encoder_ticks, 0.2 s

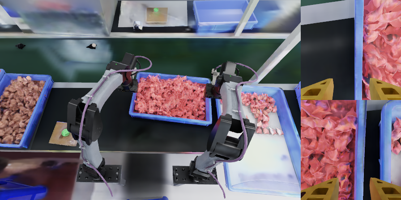R joints -16 96 79 -52 -4 -10, 372 -325 137, 36 -3 -93, -9 -100 -1, 30. L joints -20 110 96 -61 -3 -12, 401 95 132, 26 -4 -96, -12 -99 1, 36. Camera -84 -27 894, 48 2 -88, 2 -100 -1
1866,3145,2947,1454,2001,1936,30,1825,3296,3142,1350,2014,1906,36

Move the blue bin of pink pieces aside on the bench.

1857,3158,2935,1473,2006,1943,30,1814,3321,3171,1361,2003,1891,36
